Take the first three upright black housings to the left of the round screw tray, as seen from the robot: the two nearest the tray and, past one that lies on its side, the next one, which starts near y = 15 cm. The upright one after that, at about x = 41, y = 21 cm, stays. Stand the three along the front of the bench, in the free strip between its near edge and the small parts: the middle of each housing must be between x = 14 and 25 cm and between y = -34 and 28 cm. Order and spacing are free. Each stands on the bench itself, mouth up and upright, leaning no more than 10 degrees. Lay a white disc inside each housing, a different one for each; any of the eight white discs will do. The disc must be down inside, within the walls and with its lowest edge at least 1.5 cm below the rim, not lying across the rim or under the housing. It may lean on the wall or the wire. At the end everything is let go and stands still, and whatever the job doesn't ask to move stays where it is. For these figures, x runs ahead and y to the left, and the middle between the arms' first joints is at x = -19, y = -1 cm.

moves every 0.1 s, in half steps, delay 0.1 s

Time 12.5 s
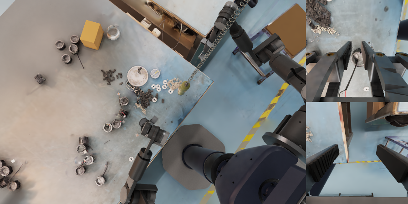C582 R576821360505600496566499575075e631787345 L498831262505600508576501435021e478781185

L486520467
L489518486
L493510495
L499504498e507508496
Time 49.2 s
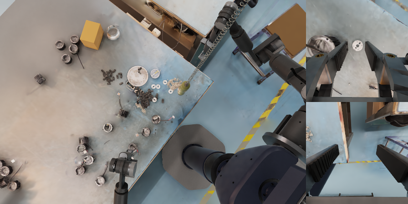C582 R576821360505600496566499575075e631787345 L477844219514599498483500401037e471792148

L503512497
L503504497
hold
hold
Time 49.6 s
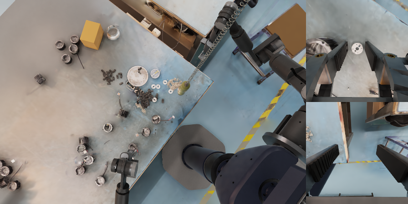C582 R576821360505600496566499575075e631787345 L477845219514599498483500401037e471793147

hold
L499500498500500500486
L500500500500500500486
L500500500500502500490
L501500502
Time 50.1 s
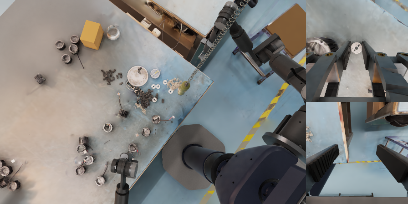C582 R576821360505600496566499575075e631787345 L476845218514599498483500401024e471792147

hold
hold
L500494500
L500486500
L499472498
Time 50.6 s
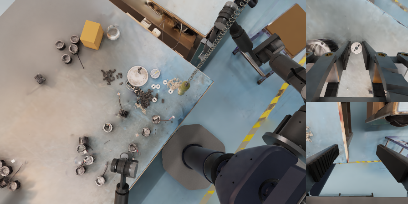C582 R576821360505600496566499575075e631787345 L478844218515599497482499402024e466787146

L497460500
L492474499e382366471
L481490490501500507500e427412478
L464496475496500508500e502504493
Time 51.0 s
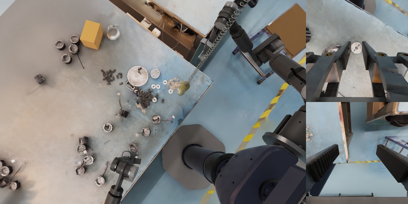C582 R576821360505600496566499575075e631787345 L476839219514599497483500401024e452771144

L496500498e525540505
Le525538508
Le525538508
Le525538508
Le525538508
L500490500498492501500e472446500
L498482501498484501500e470440504
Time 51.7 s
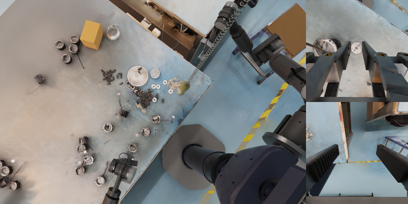C582 R576821360505600496566499575075e631787345 L479839218516599497485499401024e448766143

L483480498490464503500
L488486505487444500500e520534517
L496490511486432496500e534560519
L504494515485422492500
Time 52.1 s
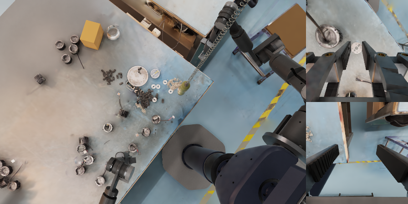C582 R576821360505600496566499575075e631787345 L475835219516599494526490404024e448764145

L500494513484420490500
L495494512487420490500e527540504
L494494515485420497500e531546513
L501496517481420503500
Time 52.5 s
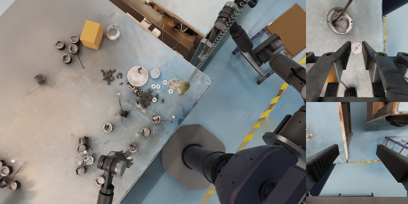C582 R576821360505600496566499575075e631787345 L474834221524597496577478441024e452771148

L501496517478424505500
L500496518475424505500
L501494520474424500500
L501494520473426496500
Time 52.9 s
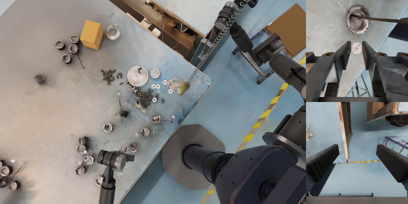C582 R576821360505600496566499575075e631787345 L474834224525596491597475502024e457775154

L499494521474424490500e527516542
L501494523475422489500e528520534
L504494523477424485500
L501494520479424484500
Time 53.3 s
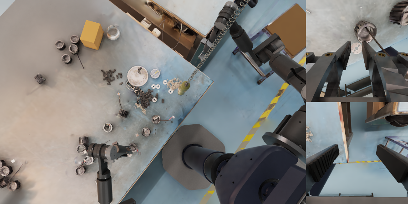C582 R576821360505600496566499575075e631787345 L473832229537592491576475561024e460777162

L498494520475430489500
L498492523472438492500
L499490524471442490500e519498542
L499490524471448487500e519494544
